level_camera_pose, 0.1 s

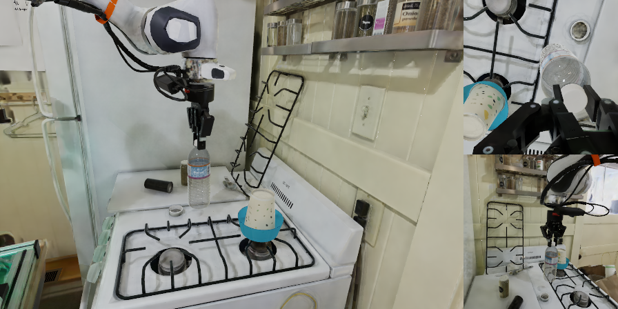R -78 215 692, 0 100 1, -46 -1 89, 27. Camera 478, 1 33 94, 100 -4 0
R481554423500600501454499589027

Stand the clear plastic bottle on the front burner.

R477553411500600500453500588000
